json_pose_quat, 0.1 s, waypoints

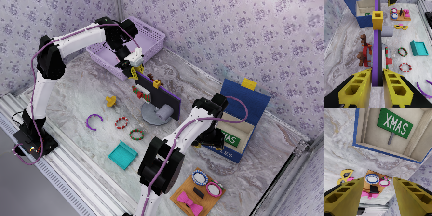R 394 -291 117, 9 -16 -98, 48 -86 19, 58. L 431 113 175, 1 -70 -71, -100 -3 2, 18. Camera -68 -481 1057, 42 38 -82, 67 -74 -1
{"right": {"position": [0.394, -0.291, 0.117], "rotation": [0.092, 0.963, 0.251, 0.025], "gripper": 0.058}, "left": {"position": [0.431, 0.113, 0.175], "rotation": [0.273, 0.667, -0.640, 0.266], "gripper": 0.018}}

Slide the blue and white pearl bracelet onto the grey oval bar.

{"right": {"position": [0.363, -0.290, 0.103], "rotation": [0.120, 0.868, 0.481, -0.031], "gripper": 0.059}, "left": {"position": [0.431, 0.113, 0.174], "rotation": [0.275, 0.667, -0.639, 0.268]}}
